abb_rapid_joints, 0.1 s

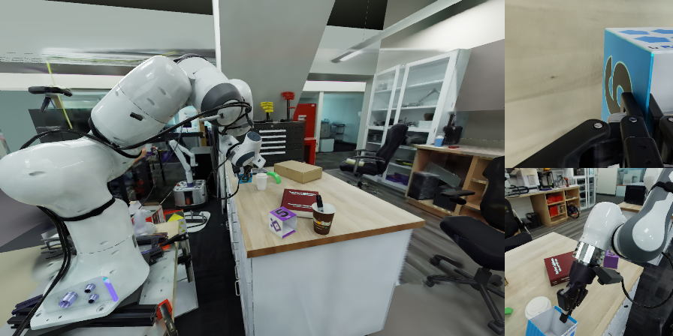R joints -14 50 53 -114 -7 172 32, 540 470 119, 7 65 -76, 9 75 65, 8. Camera 214 -476 455, 35 89 -28, 93 -37 -2
MoveAbsJ [-14.3,49.6,52.6,-114.5,-7.2,171.7,31.9], vmax, fine, tool0;
g_MoveTo 7.9;

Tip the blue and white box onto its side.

MoveAbsJ [-23.1,51.7,56.4,-119.0,-8.5,170.5,26.7], vmax, fine, tool0;
g_MoveTo 8.3;
